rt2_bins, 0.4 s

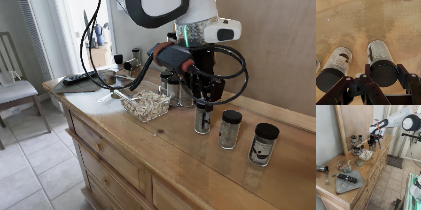R 671 -326 87, 18 -6 -98, 25 97 -1, 44. Camera 283 -586 332, 58 66 -48, 75 -66 -2

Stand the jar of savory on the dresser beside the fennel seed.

0 129 128 128 128 127 129 243
